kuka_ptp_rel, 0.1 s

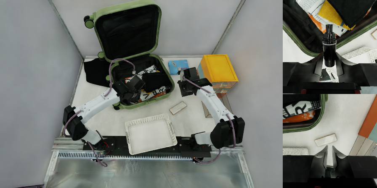R joints 13 78 67 -50 2 -4, 298 -240 156, 47 8 -88, 28 -96 6, 11. L joints -48 87 79 -54 -19 -29, 256 75 179, 53 -11 -84, -25 -97 -3, 35. Camera -161 2 956, 49 3 -87, 1 -100 -3

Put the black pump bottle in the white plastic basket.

R: PTP_REL {A1 1.95, A2 3.34, A3 3.26, A4 -0.45, A5 1.37, A6 0.80}
R: GRIP(7.2)
L: PTP_REL {A1 -1.70, A2 -0.66, A3 -0.56, A4 -0.16, A5 0.60, A6 0.90}
L: GRIP(0.0)
